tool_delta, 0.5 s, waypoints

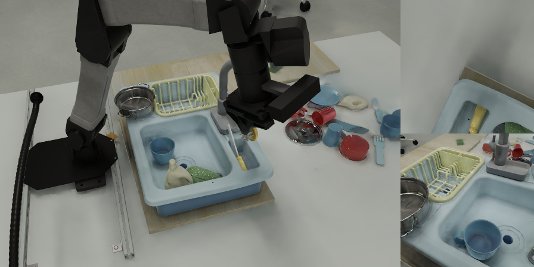R 92 493 549, 27 96 -7, -73 15 -66, 23. Camera 701, 0 68 73, 100 0 0

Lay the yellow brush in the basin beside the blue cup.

R413544507491475504489
